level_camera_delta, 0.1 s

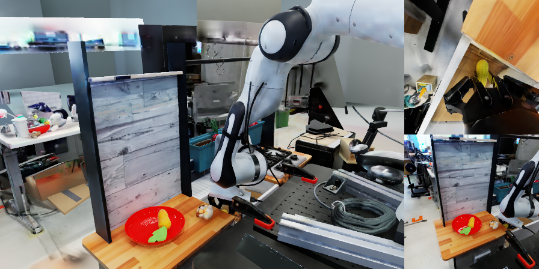R 81 600 866, -11 99 10, -98 -13 17, 36. Camera 635, 0 30 95, 100 0 0

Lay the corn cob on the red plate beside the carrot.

R501502502500500500465
